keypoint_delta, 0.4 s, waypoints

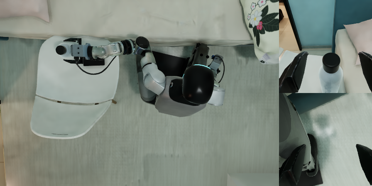R 435 1628 -49, 20 90 39, 90 -2 -43, 78. L -337 1153 27, -99 14 5, 5 1 100, 77. Camera 1898, -1 99 -14, 100 1 0

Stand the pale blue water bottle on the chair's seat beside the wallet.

R500500500 L500501501503501507500501498
